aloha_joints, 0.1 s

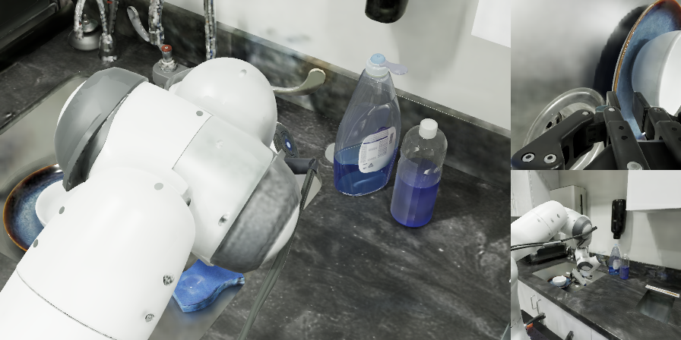R joints -11 56 27 -99 39 138 -41, 581 280 -96, -16 72 -67, -15 66 74, 21. Camera -74 -303 873, 62 34 -71, 48 -88 0
[-0.199, 0.976, 0.466, -1.728, 0.684, 2.406, -0.708, 0.24]

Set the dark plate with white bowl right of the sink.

[-0.156, 1.041, 0.461, -1.675, 0.688, 2.441, -0.694, 0.23]
